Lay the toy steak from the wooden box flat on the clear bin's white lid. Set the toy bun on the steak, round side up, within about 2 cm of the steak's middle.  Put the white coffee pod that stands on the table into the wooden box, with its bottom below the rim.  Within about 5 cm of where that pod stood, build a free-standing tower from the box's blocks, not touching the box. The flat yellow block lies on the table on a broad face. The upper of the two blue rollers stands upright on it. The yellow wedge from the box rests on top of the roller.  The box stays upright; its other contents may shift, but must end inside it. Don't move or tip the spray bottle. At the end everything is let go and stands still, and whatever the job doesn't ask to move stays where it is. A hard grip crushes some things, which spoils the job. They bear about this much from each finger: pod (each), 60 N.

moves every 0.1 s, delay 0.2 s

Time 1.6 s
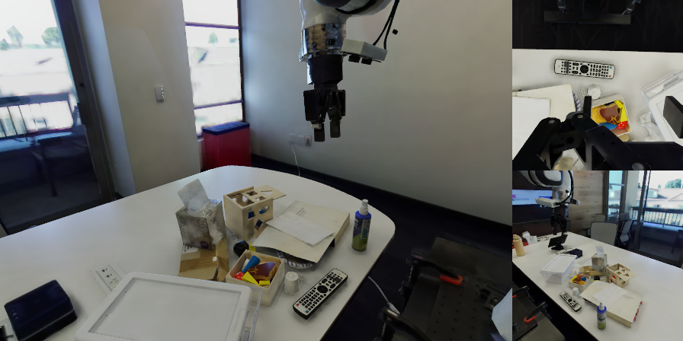C522 R536545397508598481435491424070e614441331

R474539501502504502493
R480531500502504501500
R479532500502504501500
R476534501502504501500
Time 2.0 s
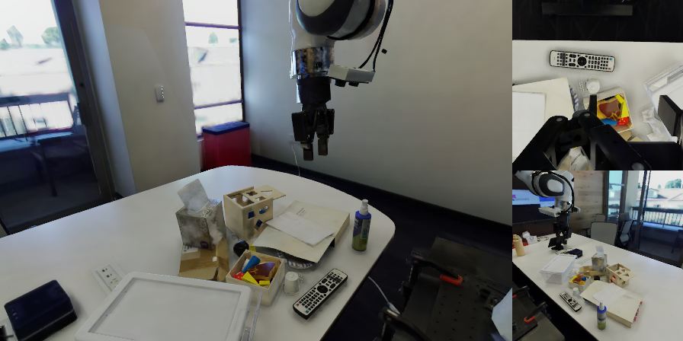C522 R530555398506598483435492425061e608441335

R474538501502504502500
R479530500502504501500
R479532500502504501491
R477534501502504501491
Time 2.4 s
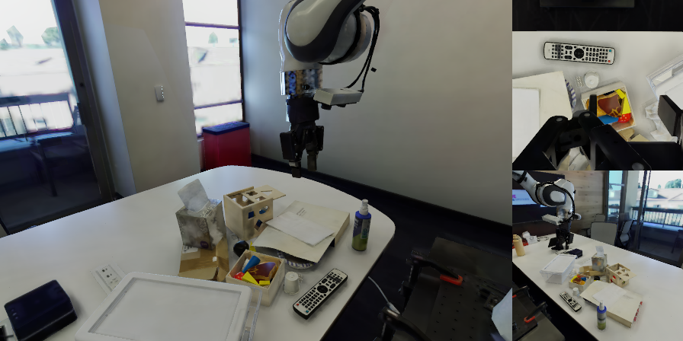C522 R524565399506599486433493426061e601442339

R473538502502504502493
R478530501502504501500
R477532502502504501500
R474533504502504501500
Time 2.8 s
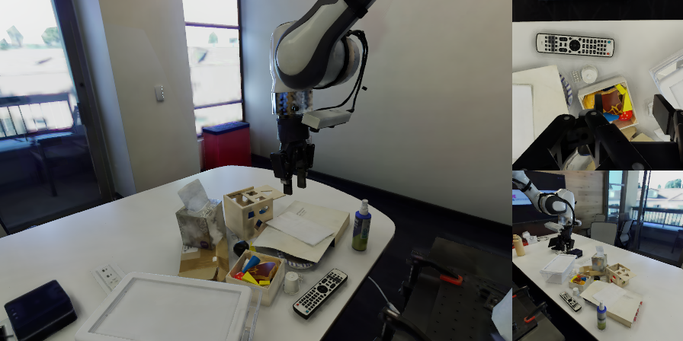C522 R519575399505599488432494427052e594444343

R470537505502504502500
R475529504502504501500
R474532504502504501491
R473534505502504501491
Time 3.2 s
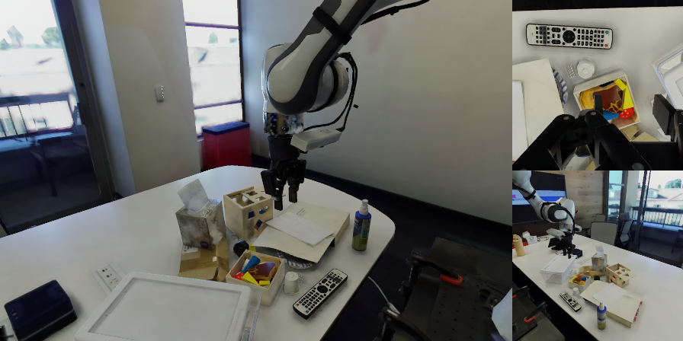C522 R514585400504599490431496428052e586448348

R470538506503504502494
R476530505502503501500
R475532504502503501500
R473534505502504501500
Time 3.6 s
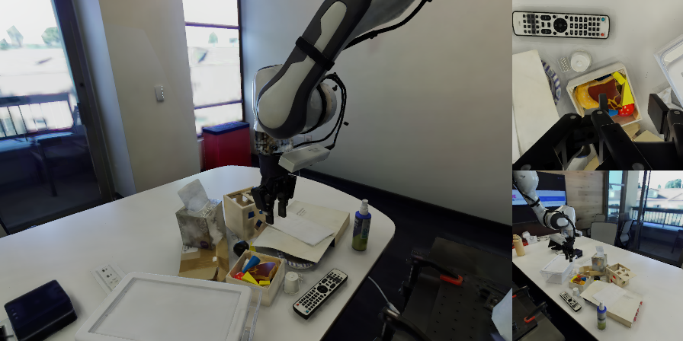C522 R508595401503600492430497429044e578452352

R470538506503504502500
R475531505502504501500
R475533505502503501491
R473535505502504501491
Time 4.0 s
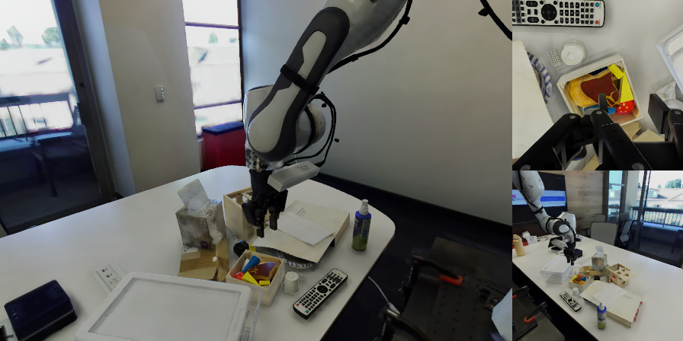C522 R502605401502600494428498430044e570458356

R471536506503504501493
R475531505503503501500
R477529505503503501500
R480525506502503501500
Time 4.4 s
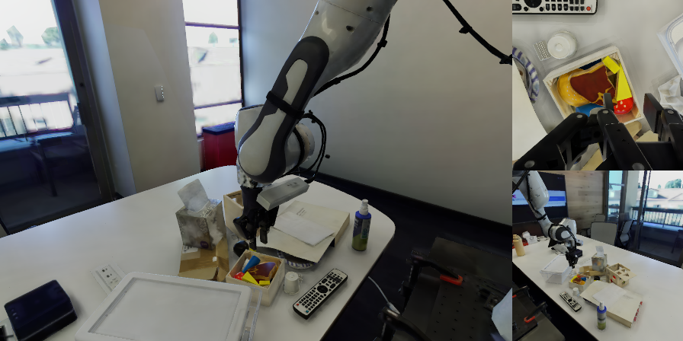C522 R496615402502600496427498432035e563465359

R483521507502503501500
R485518507502503501500
R486515506502502501500
R487512505502502501500
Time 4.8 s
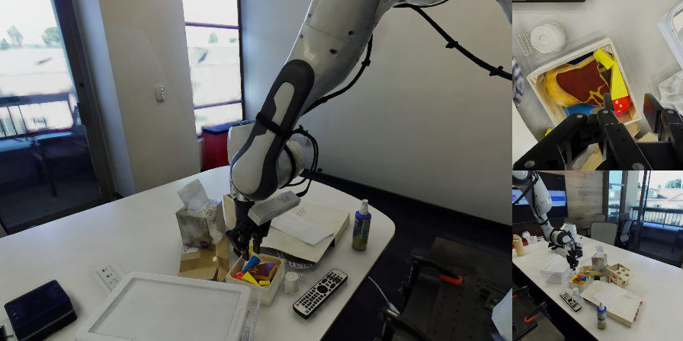C522 R492622402501600497426499432035e557471361

R489510504502502500500
R490509504502502500500
R492506504502502500500
R493505505502502500500
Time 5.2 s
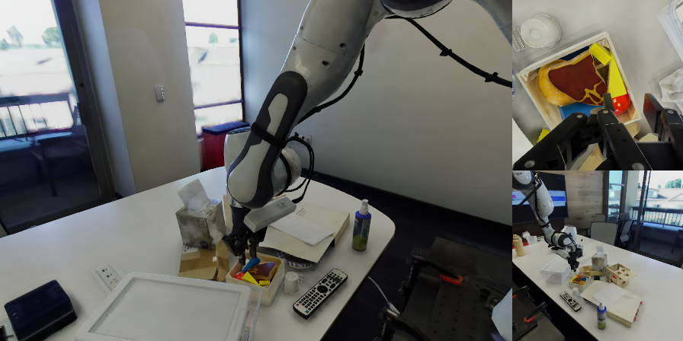C522 R490626403501600498426499433035e555475362

R494504505502502501500
R495503505
R495503505
R495503504
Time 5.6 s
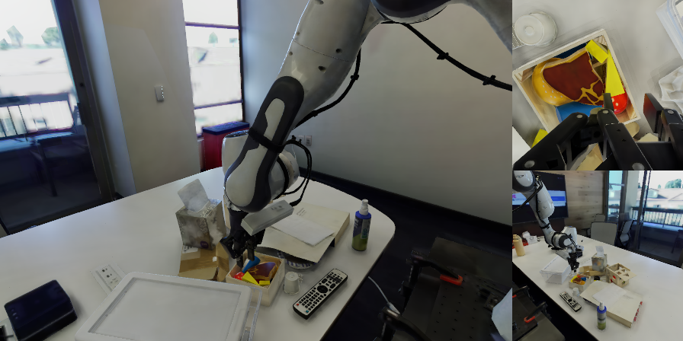C522 R488628403501600498426499433035e553476362

R495502504
R496501504
R496501504
R497500503
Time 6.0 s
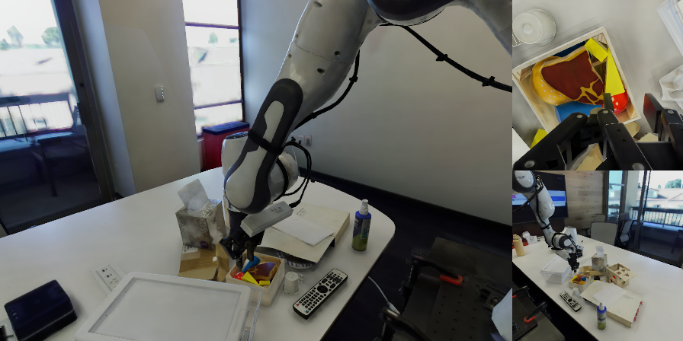C522 R488629403500600498426499433035e553477362

R498500503
R499500502
hold
hold
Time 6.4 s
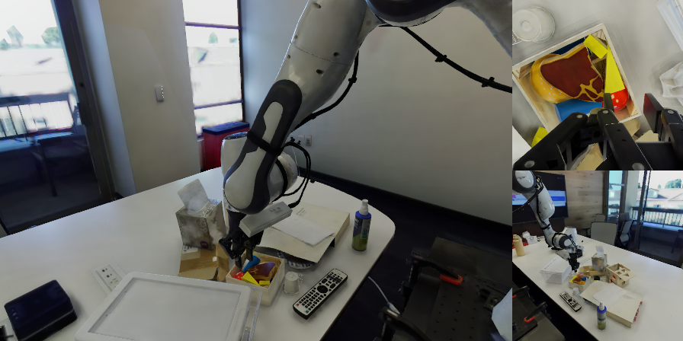C522 R487629404500600499425499434035e552477362

hold
hold
R500502502501501499500
R500504503501503498500
R500506504501504497500
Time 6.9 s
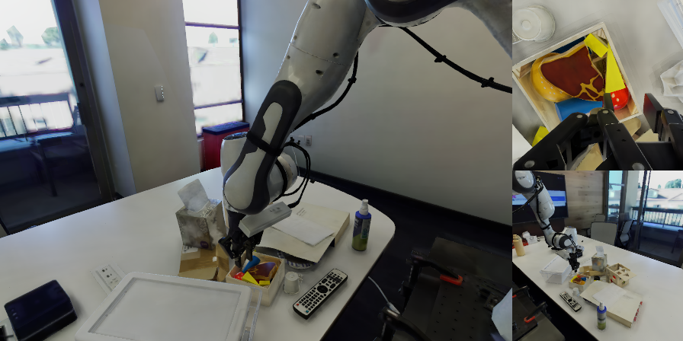C522 R487629404500600500425500434035e552478362

R500507505501504497500
R501510503500502497500
R501511502
R502513500
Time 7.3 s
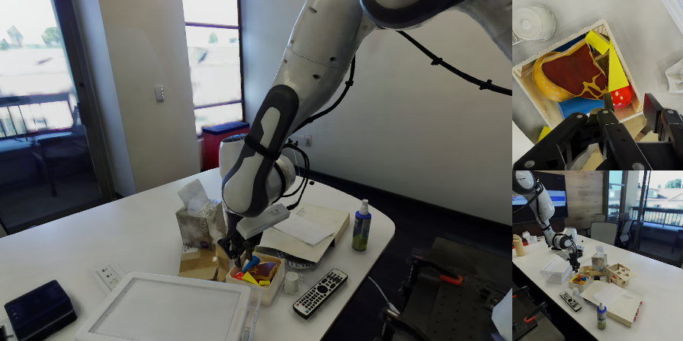C522 R487630406501600501422502437035e551479361

R502513500
R502513500
R501513500
R500513501
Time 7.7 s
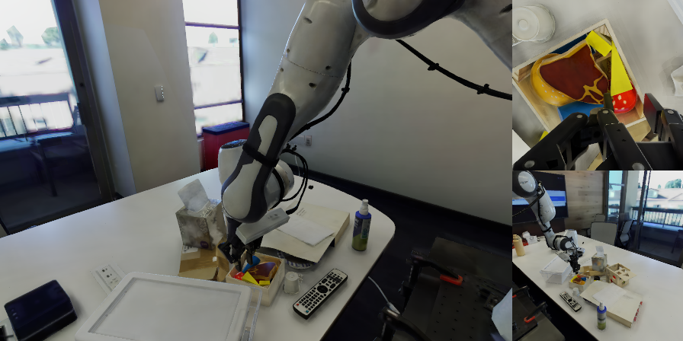C522 R487633406502600501422503438035e549481361

R500513501
R500513501
R500512501
R500510501
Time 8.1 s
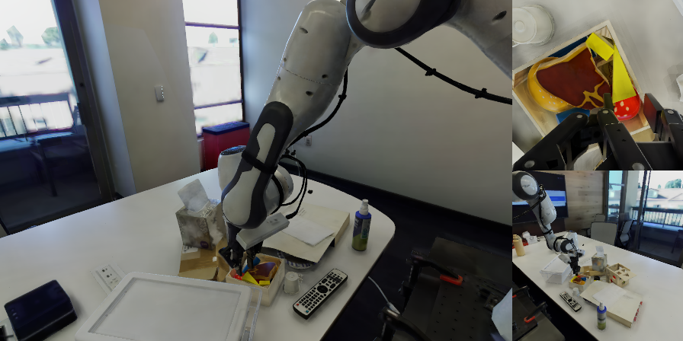C522 R487638406503600501422503437035e548484362

R499507500
R499505500
R499504500
R499505500
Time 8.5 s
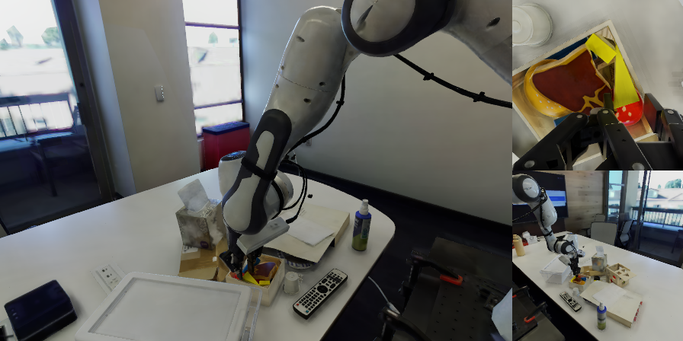C522 R488640406504600501422504437035e547487363

R499505500
R500505500
R500504500
R500503500
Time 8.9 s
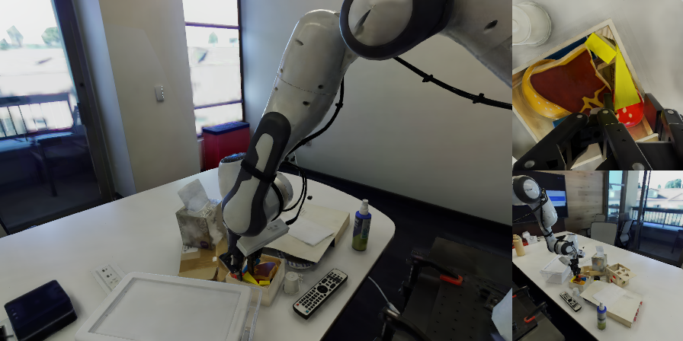C522 R487642406504600501422504437035e546488363

hold
hold
hold
hold
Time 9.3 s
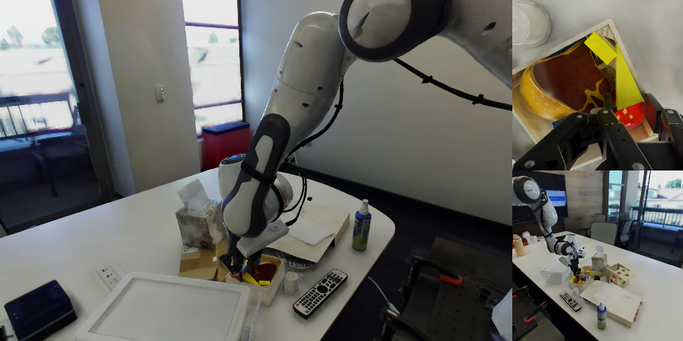C522 R487642406504600501422504437035e546488363

R500501499499501501465
R500501499499501501465
R500501499499501501468
R501501499499500500476
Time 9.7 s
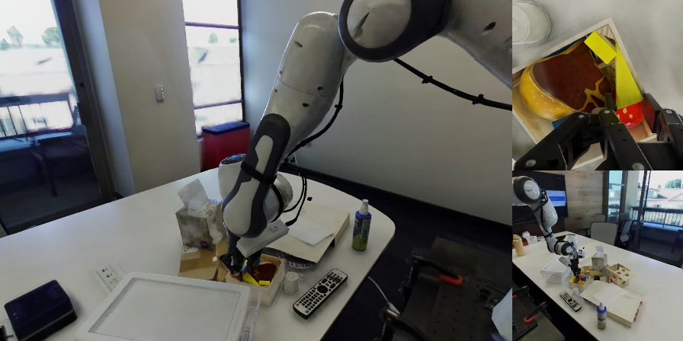C522 R487642406503600502422504437028e546488363

R501501499499500500476
R501501499499500500476
R501501499
R501501499
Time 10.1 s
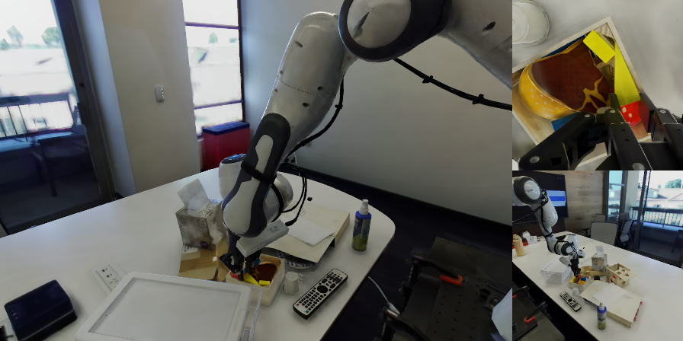C522 R487642406503600501422503438024e546488363

R501501499
R501501499
R501501499
R501501499
R501501499
R501501499
R501501499
R501501499
R501501499
R501501499
R501497499
R501493499
R501486499
R502479499
R502469498
R502460498
R507457495
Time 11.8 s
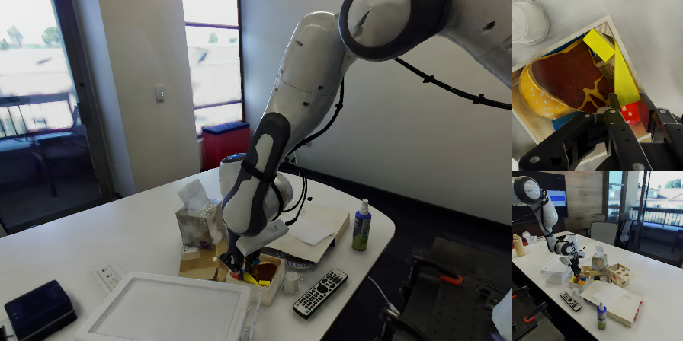C522 R487641407502600501422503438024e547487364

R513457492
R513446485499498497490
R511434480498497496490
R499428470498494494490
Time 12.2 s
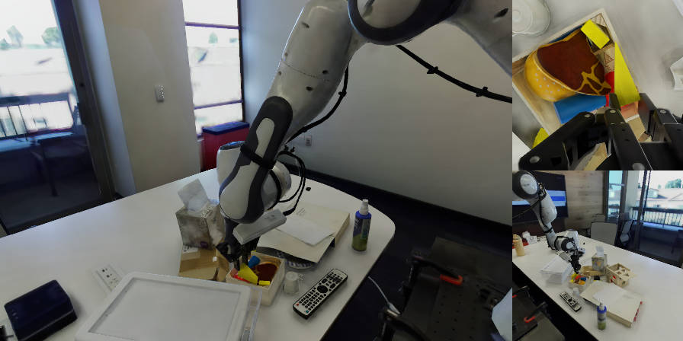C522 R485633407501600501421502438024e549482362

R488427462498492492490
R481444457498491492490
R477462457499492492490
R475479460499493492490
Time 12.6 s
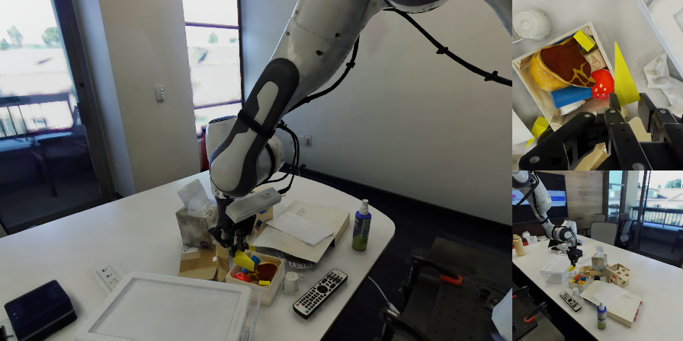C522 R482617400505600498425502434024e553473357

R484489474500495493490
R482496477500495494490
R478501477500495494490
R472503472499495493490
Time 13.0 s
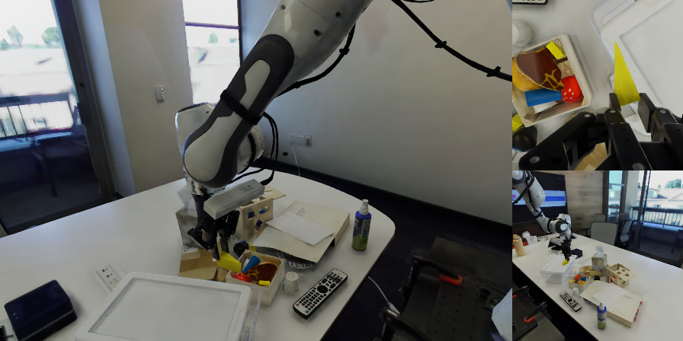C522 R474610388510599496430504429024e553471351

R477502478500496495490
R475502476500496495490
R474502474500495494490
R470502471500495493490
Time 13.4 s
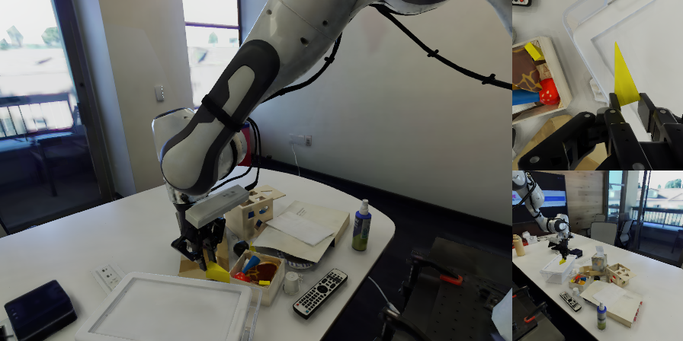C522 R467611381514599495433505426024e549475350

R475500478501496495490
R473502477501496495490
R473502475501495494490
R469503471501495494490
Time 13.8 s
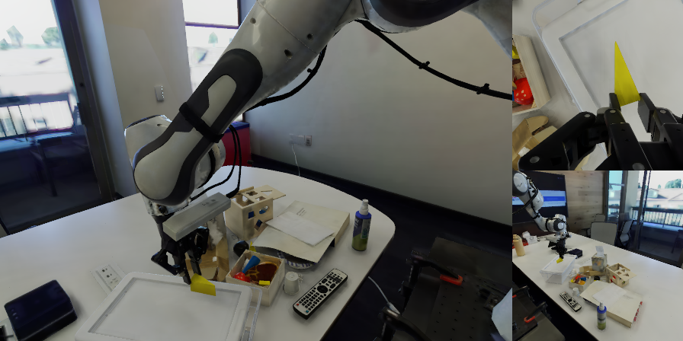C522 R460613372517598494436506423024e544481348

R475501478501496495490
R476506480501496495490
R479509483501496495490
R480510484502497495490
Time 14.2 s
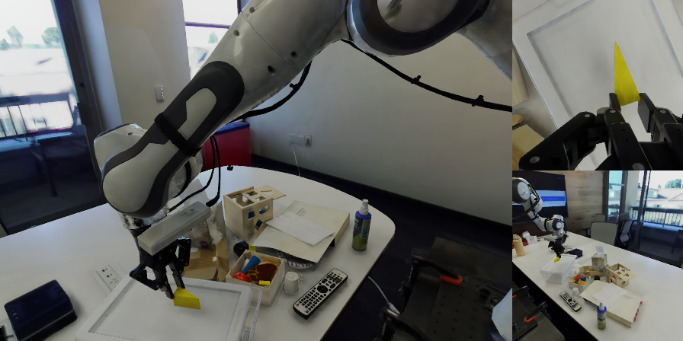C522 R452615364521598493440507420024e540488346

R482509485502497496490
R484507487502497496490
R489505492502498497490
R493505496502499498490
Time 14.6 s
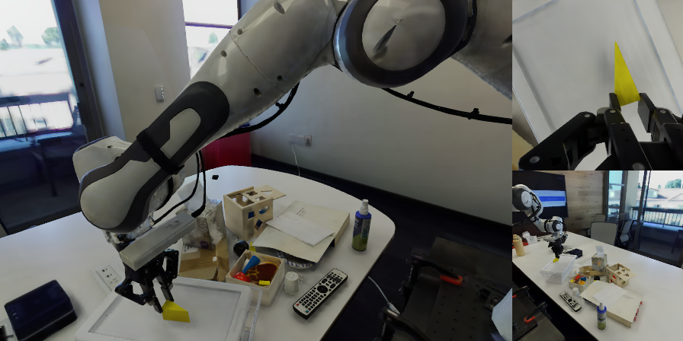C522 R448619360524597492442508419024e536496344

R497501498503499498490
R499501499503499498490
R499500499503499498490
R499499498502499498490
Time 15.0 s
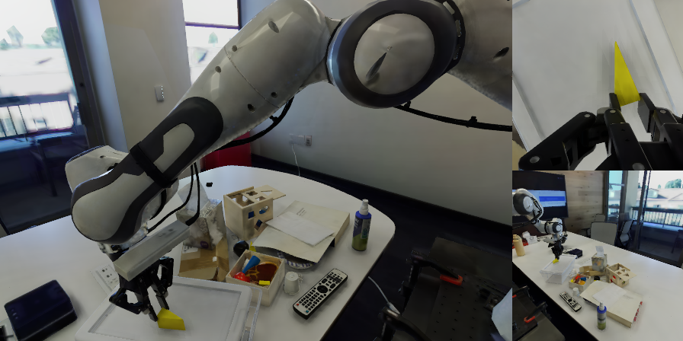C522 R446622359524597492443508418024e534501344

R499499498502499498490
R500499498502499498490
R500499498502499498490
R500500498502499498490
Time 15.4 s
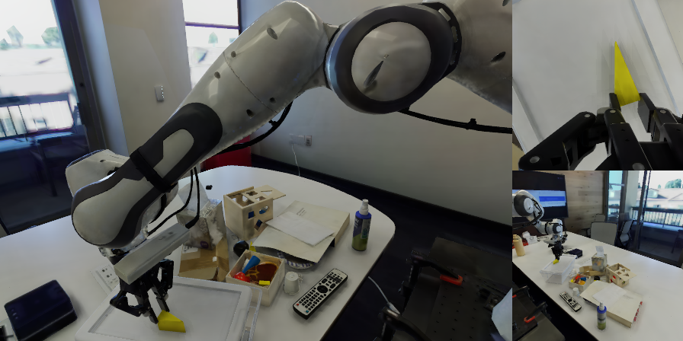C522 R445624359525597492443508418024e534502344

R500500498502499498490
hold
hold
hold
